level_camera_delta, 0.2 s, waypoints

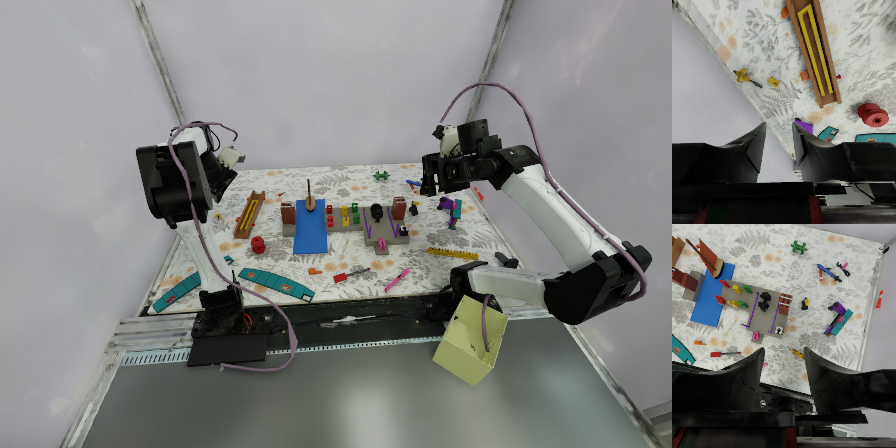R 263 454 627, -26 60 76, 95 -1 32, 61. L -394 555 728, -8 90 42, 83 29 -47, 43. Camera 707, 0 69 73, 100 0 0

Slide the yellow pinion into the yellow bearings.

R500500500501500501499 L457528530486518510494
